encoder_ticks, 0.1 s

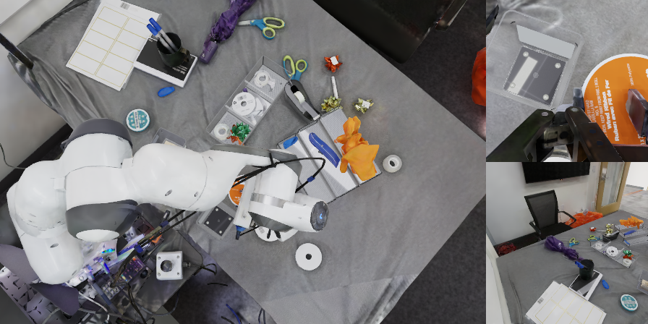R joints -18 27 -24 -115 26 106 3, 387 -250 133, -20 53 -83, 90 44 6, 43. Camera 264 -367 1351, 17 16 -97, 70 -72 0
1845,2352,1770,736,2347,3254,2083,43

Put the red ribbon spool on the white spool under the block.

1797,2414,1765,825,2341,3208,2044,3
